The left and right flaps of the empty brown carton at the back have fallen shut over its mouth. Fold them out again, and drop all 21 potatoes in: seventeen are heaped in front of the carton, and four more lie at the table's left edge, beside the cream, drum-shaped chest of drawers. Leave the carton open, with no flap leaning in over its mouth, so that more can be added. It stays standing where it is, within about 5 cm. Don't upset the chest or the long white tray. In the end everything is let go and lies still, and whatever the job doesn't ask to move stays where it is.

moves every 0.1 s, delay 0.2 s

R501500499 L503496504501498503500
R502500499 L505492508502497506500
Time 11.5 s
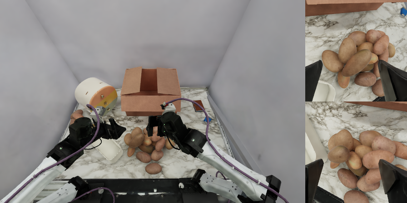C552 R504653329454552572589535531092 L455654328550541576585458467092

R503500498 L510481517503494511500
R504499497 L514466526506493514500
R504499496 L515456531508491516500
R504497496 L512457531509490518500
R504497497 L509463530508488520500
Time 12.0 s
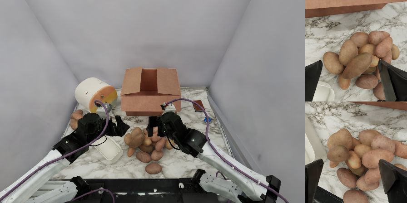C552 R505653329455553572589534531092 L460651332544546577589467469092

R504498497 L508466531508487522500
R504498497 L503473525507489519500
R504499497 L500474525507488519500
R504498497 L497474525507488519500
R505498497 L500471529508487520500
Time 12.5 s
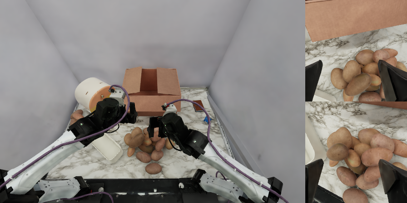C552 R506653328454553572589534531092 L469639343527547584596488475092

R505498497 L501472531509487520500
R505498497 L501480533509485522500
R505498497 L501483536509484523500
R505499497 L502489536509485522500
R505499497 L502494534509486521500
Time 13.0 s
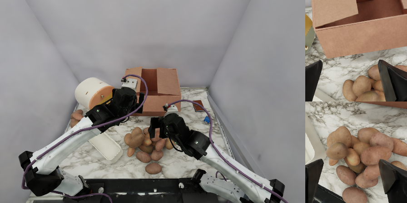C552 R507653327454553572589535531092 L474632355507543590599511488092

R505499497 L499497526507488518500
R505498497 L499494522507490515500
R505498497 L500491516506492512500
R505498497 L500491513506494510500
R505499497 L501491511505495508500
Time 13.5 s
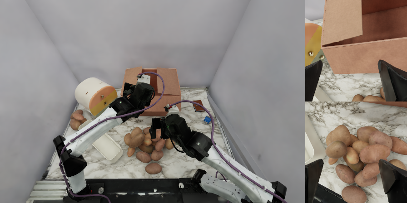C552 R508653326454553572589535531092 L478635368487537592595532500092

R505500497 L501494511504496508500
R505500497 L503494512504496506500
R505499497 L504495512504496506500
R504499498 L503495511504497506500
R503499498 L502494510504497505500
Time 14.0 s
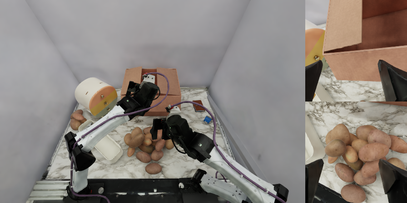C552 R510653325454553572589535531092 L480637372481533592591541504092

R502499499 L501493508504497504500
L502491509505497503500
L502491509505497503500
L502492509505497503500
L501492508504497502500
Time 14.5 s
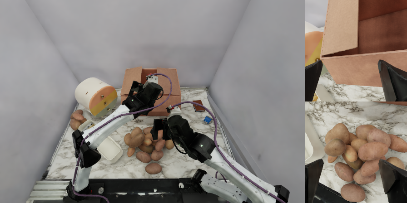C552 R510653325454553572588535530092 L481639375479532592588547504092

L500490505504497501500
L499488503504497500500
L497488502504497500500
L497488502504497500500
L497490502503497500500
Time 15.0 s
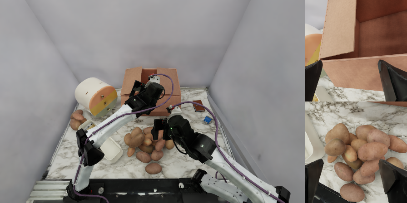C552 R510653325454552572588535532092 L483640377478531592587549505092

L498491501503498500500
L498495501
hold
hold
hold
